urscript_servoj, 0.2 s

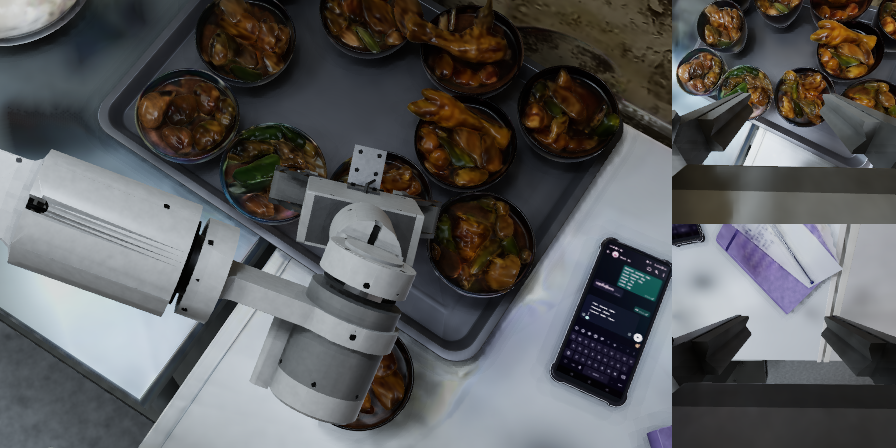R joints 131 -51 -82 -100 52 139 28, 406 -474 178, 3 1 -100, 0 -100 -1, 74. L joints 3 111 13 -35 -73 83 -99, 554 25 123, 41 28 -87, 37 -92 -12, 73. Camera 236 -162 1043, 29 19 -94, 55 -84 0
servoj([2.2877, -0.8959, -1.4244, -1.7443, 0.9027, 2.4265, 0.4801]) # right
rq_move(0) # right
servoj([0.0444, 1.9435, 0.2328, -0.6035, -1.2775, 1.4557, -1.7353]) # left
rq_move(6) # left

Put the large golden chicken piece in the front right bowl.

servoj([0.0401, 1.9471, 0.2756, -0.5893, -1.3155, 1.4361, -1.7310]) # left
rq_move(0) # left
